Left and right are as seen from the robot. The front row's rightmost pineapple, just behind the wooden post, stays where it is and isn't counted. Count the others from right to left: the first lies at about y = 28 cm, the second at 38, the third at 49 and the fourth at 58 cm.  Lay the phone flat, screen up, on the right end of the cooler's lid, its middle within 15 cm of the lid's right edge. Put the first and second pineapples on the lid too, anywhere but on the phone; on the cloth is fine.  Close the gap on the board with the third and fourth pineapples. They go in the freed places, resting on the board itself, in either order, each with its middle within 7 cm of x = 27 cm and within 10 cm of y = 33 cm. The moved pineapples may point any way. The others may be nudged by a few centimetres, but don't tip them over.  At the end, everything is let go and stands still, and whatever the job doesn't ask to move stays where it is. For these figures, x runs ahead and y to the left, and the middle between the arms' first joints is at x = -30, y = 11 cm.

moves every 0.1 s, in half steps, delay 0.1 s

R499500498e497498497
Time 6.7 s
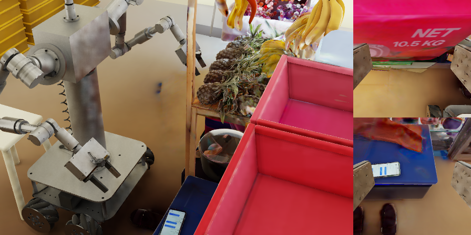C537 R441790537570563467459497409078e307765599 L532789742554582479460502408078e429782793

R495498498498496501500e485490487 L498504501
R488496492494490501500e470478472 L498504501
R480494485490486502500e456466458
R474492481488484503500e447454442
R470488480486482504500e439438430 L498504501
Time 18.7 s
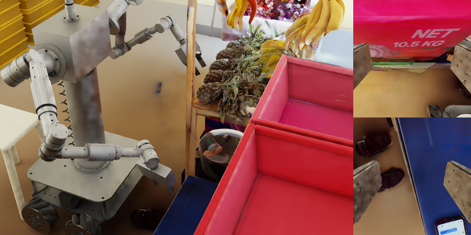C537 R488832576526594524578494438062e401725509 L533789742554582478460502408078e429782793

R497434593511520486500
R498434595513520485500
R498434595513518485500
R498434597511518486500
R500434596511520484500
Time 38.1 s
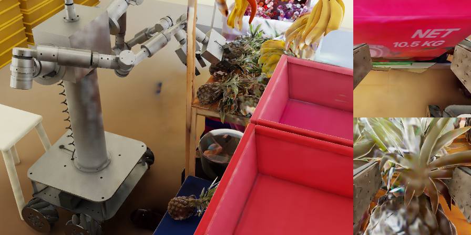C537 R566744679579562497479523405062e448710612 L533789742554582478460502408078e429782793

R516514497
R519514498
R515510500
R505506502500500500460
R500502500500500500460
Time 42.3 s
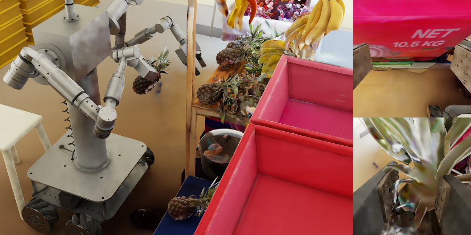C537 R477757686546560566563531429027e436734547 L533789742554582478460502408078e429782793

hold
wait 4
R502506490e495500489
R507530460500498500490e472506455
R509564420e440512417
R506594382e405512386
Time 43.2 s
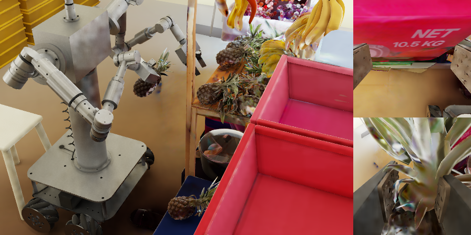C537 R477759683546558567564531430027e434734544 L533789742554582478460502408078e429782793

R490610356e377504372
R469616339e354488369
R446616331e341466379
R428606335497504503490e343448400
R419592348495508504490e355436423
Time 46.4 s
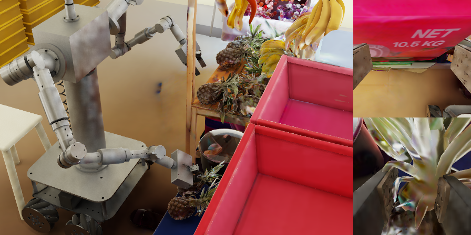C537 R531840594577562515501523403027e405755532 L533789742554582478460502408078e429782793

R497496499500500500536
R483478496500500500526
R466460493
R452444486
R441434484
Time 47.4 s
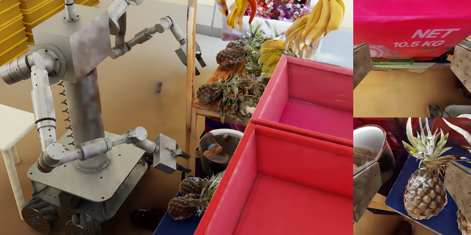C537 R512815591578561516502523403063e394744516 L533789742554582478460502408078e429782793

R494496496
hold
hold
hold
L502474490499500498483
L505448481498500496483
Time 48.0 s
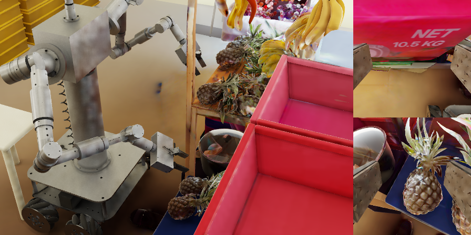C537 R511813590578561516502523403063e392742514 L532789741553582479460502408073e431783792

L506422469496502495494
L506408465495502493500
L515400459496502491500
L520400456496500491500
L532404453495500493500
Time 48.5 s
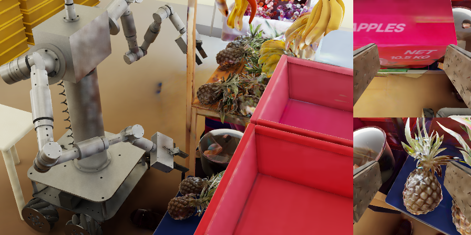C537 R511813590578561516502523403063e392742514 L534768734557579476460501408062e454784783

L542408451495502493500
L555414450497502493500
L561422450497500493500
L567428449497500493500
L570434450498502494500
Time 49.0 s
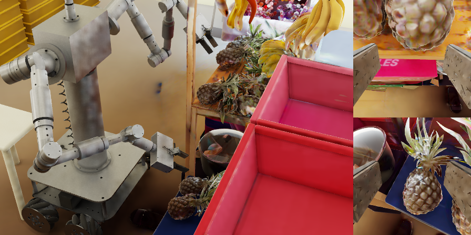C537 R511813590578561516502523403063e392742514 L545749722561575474460500408062e484777767

L573438451498500494500
L573440453498500494500
L561450460
L549456468498500496500
L525476483
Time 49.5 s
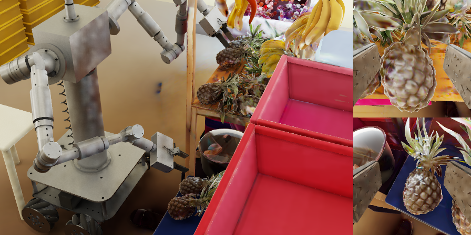C537 R511813590578561516502523403063e392742514 L564733710563572473460501408062e502764756

L507492495
hold
hold
L508510499
L514520496
L516524497
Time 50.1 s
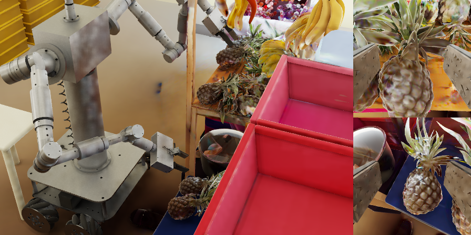C537 R511813590578561516502523403063e392742514 L567731708564571472460501408062e504762755

L510514498
L510516498
L514520496
L516524497
L510516498
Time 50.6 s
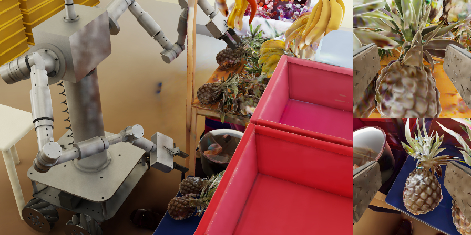C537 R511813590578561516502523403063e392742514 L571736707565571473460501408062e502765758

L510516498
L514520498
L516524497
L510514498
L508514499
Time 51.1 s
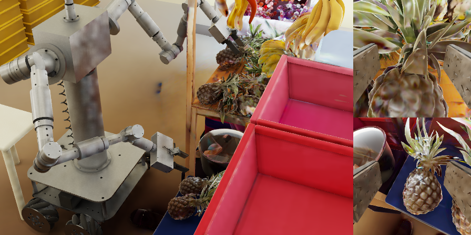C537 R511813590578561516502523403063e392742514 L574741706565571473460501408062e499767759

L512518497
L514520496
L512516497
L506508499498500501460
L501502502498500501460
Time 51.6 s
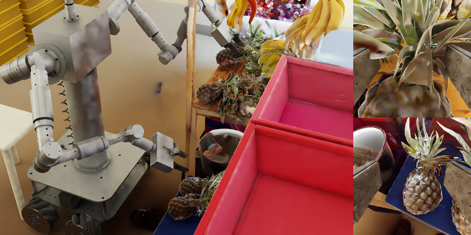C537 R511813590578561516502523403063e392742514 L577744706565571473460501408062e498769761

L500500500500500500460
L500502500500500500469
L500500500500500500469
L500500500500500500469
L496482502
L493464503
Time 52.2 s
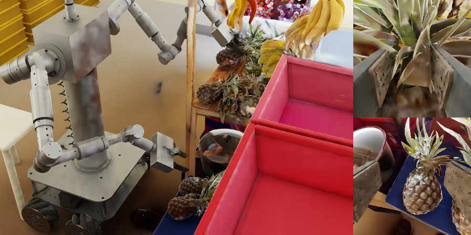C537 R511813590578561516502523403063e392742514 L577745706564571472460501408031e498768760

L493456503
L493454503
L496472502
L500490500
hold
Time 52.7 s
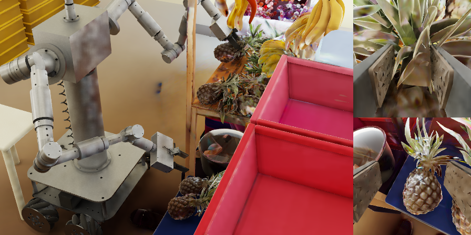C537 R511813590578561516502523403063e392742514 L575738706563572472459500409031e502765756

hold
L486512438501500502490e494498466
L440532306500500504490e474494394
L383532211500502500490e451484342
L413514315e465486400
L440500393502504495490e476488440
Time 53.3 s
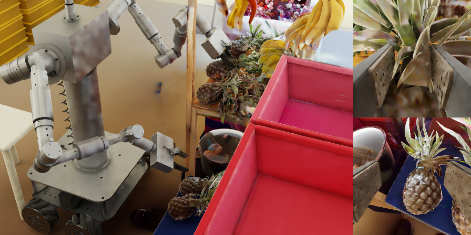C537 R511813590578561516502523403063e392742514 L561743669563573472460499408031e497763739

L471498449e487494471
L484500474
hold
hold
hold
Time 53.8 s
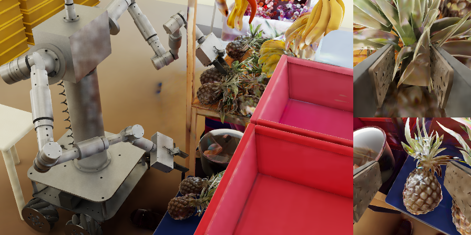C537 R511813590578561516502523403063e392742514 L555743659564572473459501409031e494762732

L500500500
L500504500
L500506500
L500506500
L500506500
L500506500
L500506500
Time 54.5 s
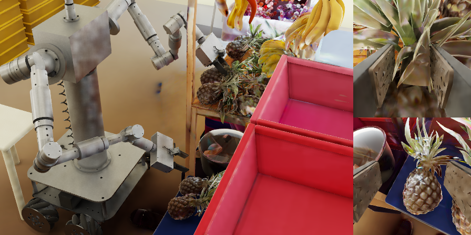C537 R511813590578561516502523403063e392742514 L555744659564572472459501409031e494762732

L500500500
L500500500
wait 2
L498500501500500500531
L496496502500500500531
L483480507500500500522
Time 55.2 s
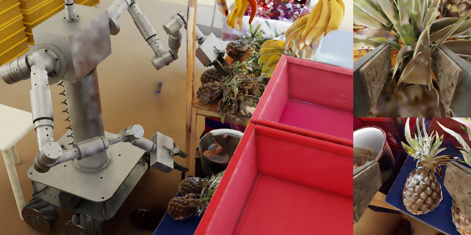C537 R511813590578561516502523403063e392742514 L556744659564571472459501409050e494762732

L469462514
L457446516
L450438520
L453444518
L461452515
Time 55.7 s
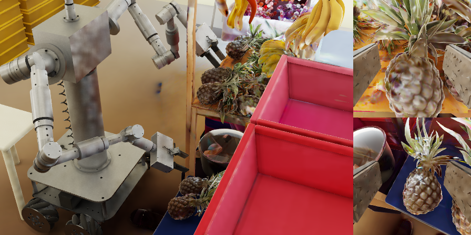C537 R511813590578561516502523403063e392742514 L547732664564571473460501408061e495758728

L479474507
L494490501
hold
hold
L512506512501502502500e504504509
L543518549501504506500e513514536
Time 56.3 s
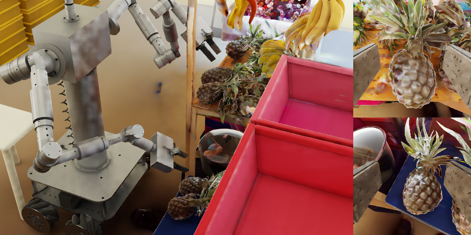C537 R511813590578561516502523403063e392742514 L543727665565571472460500408061e496755724

L577530597500506511500e524526570
L600536644498508512500e529534601
L604530679494510507500e525538622
L595518703493508499500e514536633
L576502705495506489500e507528632
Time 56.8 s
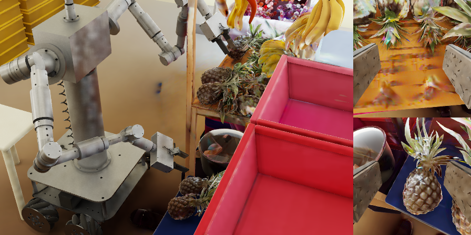C537 R511813590578561516502523403063e392742514 L564734698557575465451497413061e501762746

L553488688498504486500e500520620
L533482651498502486500e498510595
L516484593500502489500e496506556
L505494537e499502522
L501500506
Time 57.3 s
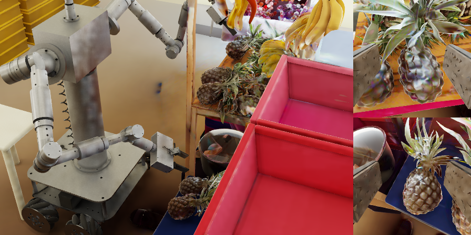C537 R511813590578561516502523403063e392742514 L574731736563568463448501414061e502766771

hold
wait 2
L507508495
L513516490
L514518487
L515518489
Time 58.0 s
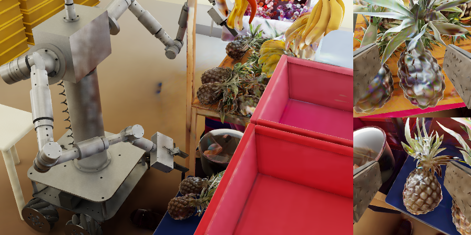C537 R511813590578561516502523403063e392742514 L576733735563567462448501415061e501767771

L515520489
L513518490
L513518490
L515520489
L515520489
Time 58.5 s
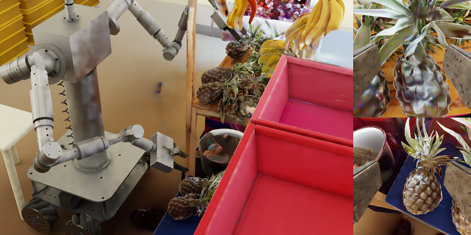C537 R511813590578561516502523403063e392742514 L580737732563567462448501415061e498769771

L514520487
L515520489
L513518490
L513516490
L513516490
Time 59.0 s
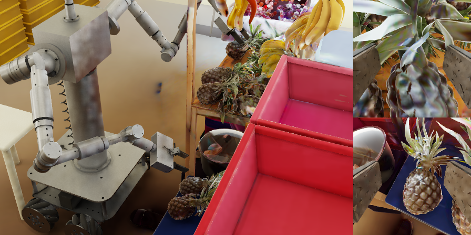C537 R511813590578561516502523403063e392742514 L584741729563567462448501415061e496771770

L513516490
L510512493
L504506498500498500460
L500502500500500500460
L499502498500500500460
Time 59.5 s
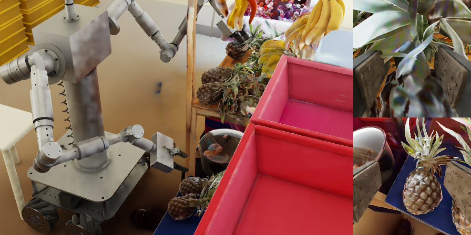C537 R511813590578561516502523403063e392742514 L587745727564567462448502415037e495772770

L500500500498498501470
L500500500498500501470
L500500500500500500470
L496482502
L493464503
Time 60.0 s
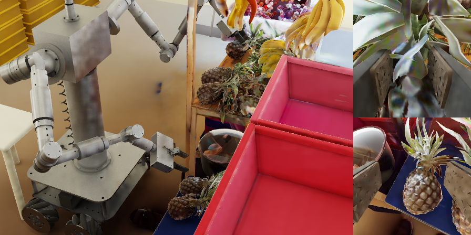C537 R511813590578561516502523403063e392742514 L586745727564567462448501414030e495771769

L491458504
L493452503
L496472502
L502488499
hold
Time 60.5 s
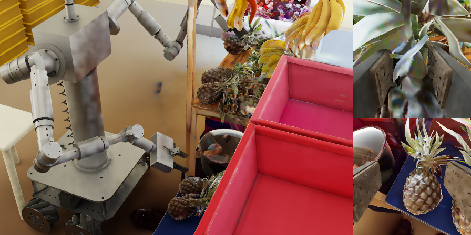C537 R511813590578561516502523403063e392742514 L584738728563568462448501415030e500768768

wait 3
L495506474e494504487
L477524407502500504490e485510454
L449534337e472512421
L422530296e460512404
L415514310498502496490e458508409
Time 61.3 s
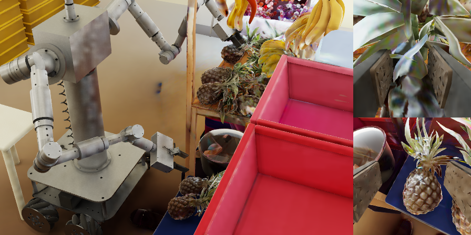C537 R511813590578561516502523403063e392742514 L577742705562570464449500414030e497769759

L435502371e469504439
L470498446e486500473
L495500493
hold
hold
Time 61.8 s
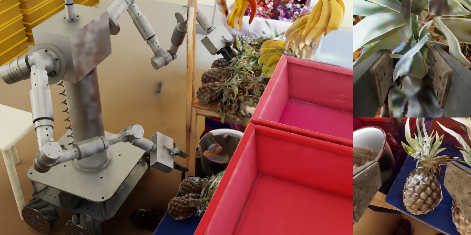C537 R511813590578561516502523403063e392742514 L566744682562568462448501415030e491770746

hold
L500502500
L500504500
L500504500
L500504500
L500506500
L500506500
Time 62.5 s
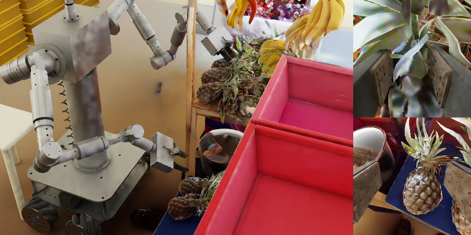C537 R511813590578561516502523403063e392742514 L566744682562568462448500415030e490771747

L501506502
L501506502
L500506500
L500508500
L500500500
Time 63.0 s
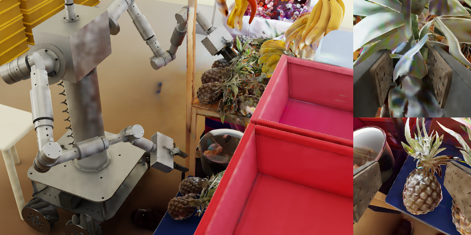C537 R511813590578561516502523403063e392742514 L566744682563567462448500415030e490771747

L500500500
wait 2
L498500501500500500532
L496498502500500500532
L484482509500500500523
L473468518
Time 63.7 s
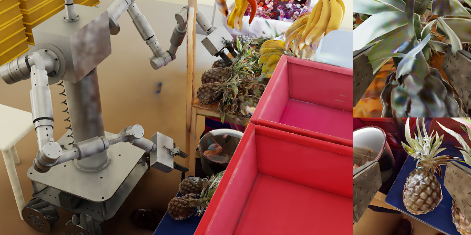C537 R511813590578561516502523403063e392742514 L566744683563568462448500414061e490771747

L460454524
L451446528
L449440529
L449438529
L457448525
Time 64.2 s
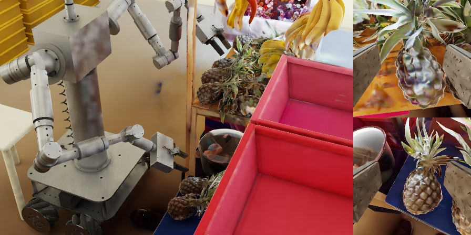C537 R511813590578561516502523403063e392742514 L554732690563568462448500414061e494767743

L465458520
L481478511
L494492502
hold
hold
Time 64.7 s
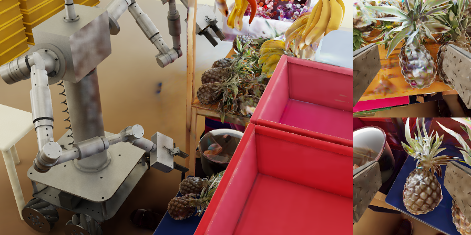C537 R511813590578561516502523403063e392742514 L549724693563567461448500415061e498762738

hold
hold
hold
hold
hold
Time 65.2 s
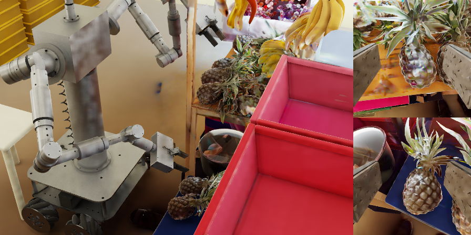C537 R511813590578561516502523403063e392742514 L548724693563567461448500415061e498762738

hold
hold
hold
hold
hold
